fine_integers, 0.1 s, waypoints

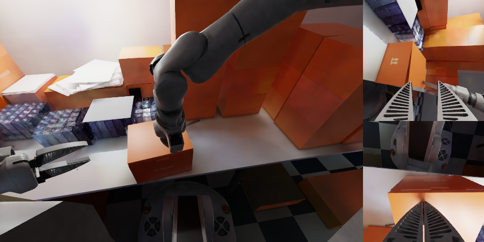R 237 70 201, 20 5 -98, -25 97 0, 0. L 145 338 288, 61 -73 -31, 19 -24 95, 58. Base. Head 0 44. Camera -116 25 682, 71 0 -70, 0 -100 -1
23705,6951,20079,-3767,29067,341,0,14504,33787,28768,17977,6535,4824,5821,0,0,0,0,7733

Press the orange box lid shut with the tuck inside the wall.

23668,6954,19273,-3817,29082,438,0,14479,33791,28715,17958,6520,4955,5989,-1,-2,-15,0,7722
